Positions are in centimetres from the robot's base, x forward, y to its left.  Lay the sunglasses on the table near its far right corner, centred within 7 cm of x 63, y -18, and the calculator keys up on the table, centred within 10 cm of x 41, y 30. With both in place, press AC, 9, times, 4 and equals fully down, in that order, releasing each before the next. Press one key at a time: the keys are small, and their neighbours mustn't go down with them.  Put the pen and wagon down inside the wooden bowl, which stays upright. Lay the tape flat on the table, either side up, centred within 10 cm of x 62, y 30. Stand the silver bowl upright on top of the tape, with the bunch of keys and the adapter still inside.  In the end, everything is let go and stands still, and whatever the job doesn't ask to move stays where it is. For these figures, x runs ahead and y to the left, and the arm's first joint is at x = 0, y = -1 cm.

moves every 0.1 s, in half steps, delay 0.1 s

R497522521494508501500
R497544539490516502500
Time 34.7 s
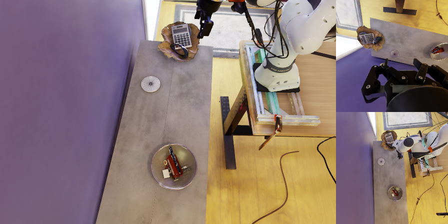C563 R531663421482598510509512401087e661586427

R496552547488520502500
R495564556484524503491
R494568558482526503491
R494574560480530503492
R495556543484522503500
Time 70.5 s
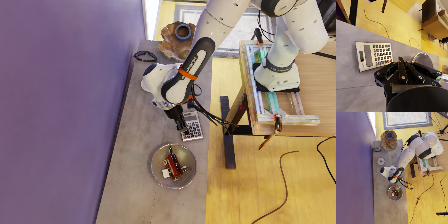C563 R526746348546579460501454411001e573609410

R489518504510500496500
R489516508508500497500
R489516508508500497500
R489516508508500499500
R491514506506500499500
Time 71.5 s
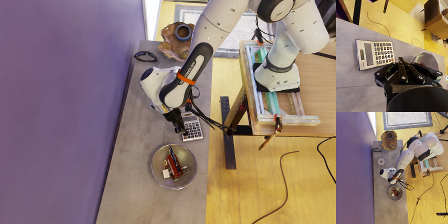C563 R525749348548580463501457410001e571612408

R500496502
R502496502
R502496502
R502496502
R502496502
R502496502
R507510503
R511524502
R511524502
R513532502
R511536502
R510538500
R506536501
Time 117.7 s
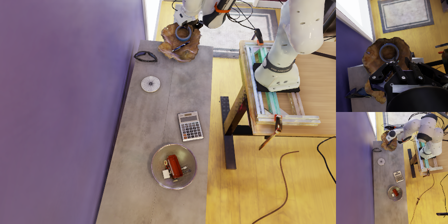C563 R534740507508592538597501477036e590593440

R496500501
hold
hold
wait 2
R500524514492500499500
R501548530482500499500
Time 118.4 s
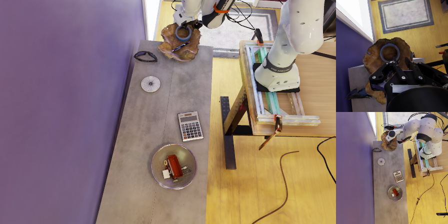C563 R533740507508592538597501476036e588594441

R503572540482500499500
R504584548488498500500
R501580538492496503500
R496572525494496503500
R491554516496496503500
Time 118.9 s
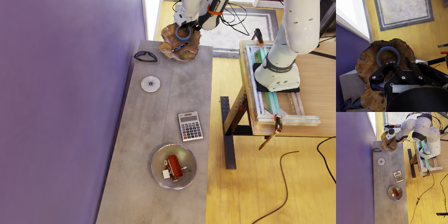C563 R536751513510594532597498474036e582599447

R488540512497496505500
R488524510497496505500
R491516508497496505500
R493510507497496505465
R493506505497496507465
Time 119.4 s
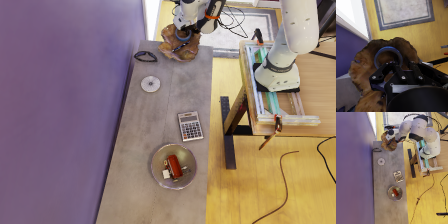C563 R535757514511594532597497475035e577604448

R494504503495498507467
R494504503495498507476
R496504503497498505485
R498504502497498505488
R500502502498498502488
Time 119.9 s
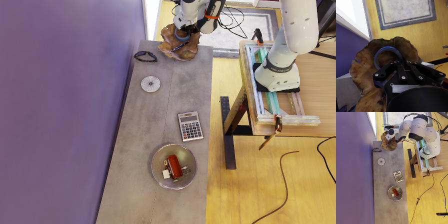C563 R534757515509595531597499476012e577605449

R502502500498498500489
hold
R504502497
R504502497
R504502497
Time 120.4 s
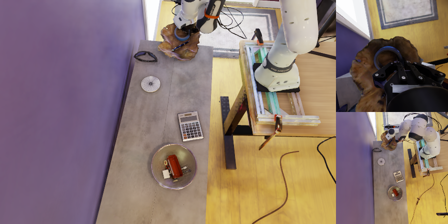C563 R534757515508595531597499477012e578604450

R507490493
R512478490
R512454488490500502490
R512432488482500503490
R512408488475502506490
R511392492471502507490
R512408490479500506490
R512434488488498502490
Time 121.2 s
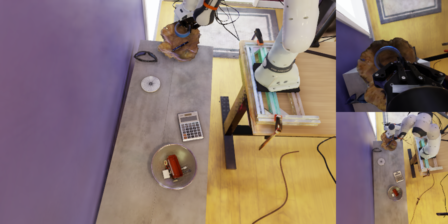C563 R534749515505598519597500476012e586599455

R513462482
R510482476
R508488478
R507486485
R507484491
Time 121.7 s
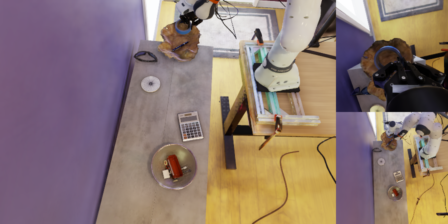C563 R535745514504599516597500477012e592595455

R505484495
R504488497
R502494498
hold
hold
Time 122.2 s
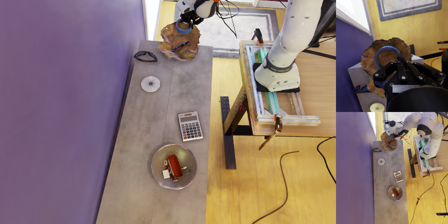C563 R536742513504599515597499476012e594594454

R498504500
R498504502
R496504503
R496504503
R496504503
R496504503
R498504502
R499504504
R499504504
R488498478500508500490
R477490449500516502490
R473488440500520502490
R469484424498522502490
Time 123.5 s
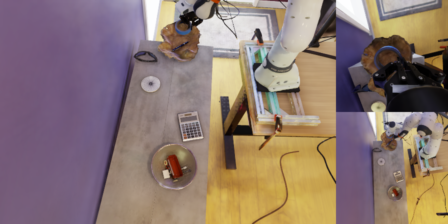C563 R534743510504599515597500474012e594594453

R472480418498524502490
R475478413498526502490
R474476407498534502490
R475478403499542504490
R482480420499538504490
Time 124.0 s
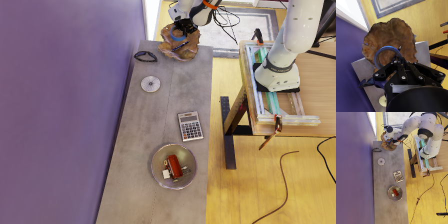C563 R526742495506599514592500460012e592593447

R482482420499538504490
R482482418499540504490
R479484416499540504490
R476484409499540504490
R474484407498538502490
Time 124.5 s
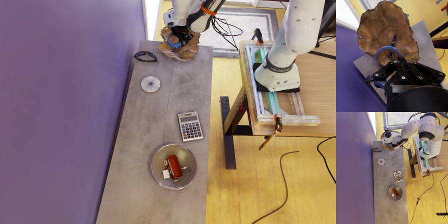C563 R521741480506599512580502441012e591592442

R472484405496538503490
R478484431498530502490
R474484433498530502490
R472486432498532502490
R466486421498536502490
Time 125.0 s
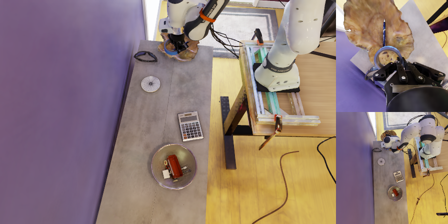C563 R516741465507599510568503427012e590592437

R470488434500528502490
R470490430500528502490
R467494427500532502490
R463496417498536502490
R468498434498528500490
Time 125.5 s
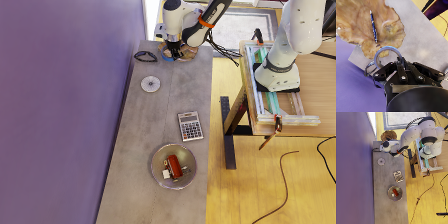C563 R511739451506599508554504416012e590592433

R466500433500528500490
R464502431500532500490
R458502420500536502490
R464504433500528500490
R464504431500530500490
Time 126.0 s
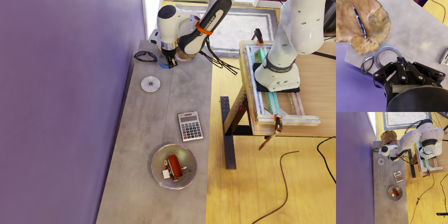C563 R505739437505600506539504408012e588593429

R463504429498532500490
R458504420498536500490
R464504435500528500490
R464504431500528500490
R463504427500532500490
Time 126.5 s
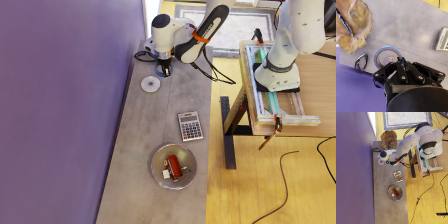C563 R500739423505600505523503403012e585595425

R459504418500536500490
R466504435500528500490
R464504431500530500490
R461506428500534500490
R457506418498538500490
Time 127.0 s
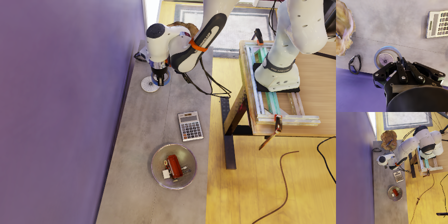C563 R494739410504600503506503400012e582598420

R467506437500528500490
R466508433500530500490
R464508431500536500490
R462508431498538500490
R458510422498542500490
